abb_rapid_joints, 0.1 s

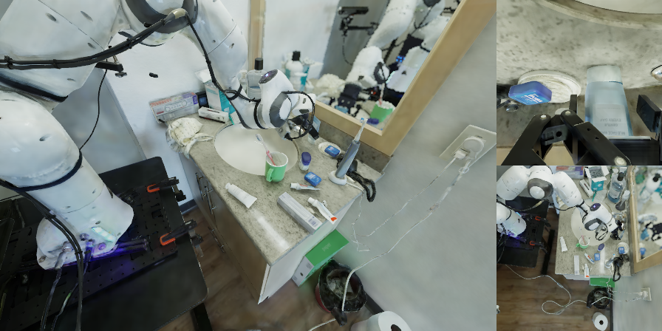R joints 22 52 -26 -99 -12 188 39, 804 10 50, 65 -17 -74, 25 97 0, 69. Camera 209 -441 518, 37 61 -70, 86 -50 1
MoveAbsJ [22.3,52.3,-25.7,-98.8,-12.4,187.6,38.9], vmax, fine, tool0;
g_MoveTo 69.4;

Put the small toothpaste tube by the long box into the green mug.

MoveAbsJ [25.1,45.1,-27.2,-106.6,-13.1,186.5,38.5], vmax, fine, tool0;
g_MoveTo 69.6;
